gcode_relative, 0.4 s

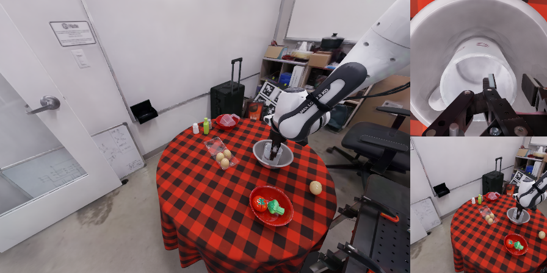R 535 -143 81, 0 0 -100, -35 94 0, 38. Camera 361 442 642, 59 -51 -63, -68 -73 -5

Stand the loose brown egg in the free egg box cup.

G91 G1 X-23.5 Y3.6 Z40.7 A-5.1 B2.8 C9.1 S60.2
